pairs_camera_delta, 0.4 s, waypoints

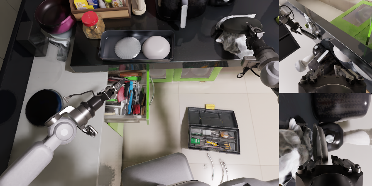R 482 -299 896, -2 -79 61, -10 -60 -79, 25. L -71 -49 814, 67 -61 43, -49 9 87, 26. Camera 1004, -10 -35 -93

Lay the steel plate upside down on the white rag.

R: position x=+1 y=+25 z=+14 rotation rx=-8.5 ry=+1.0 rz=+1.5 grip=+15 | L: rotation rx=-0.1 ry=+0.0 rz=-0.1 grip=+1
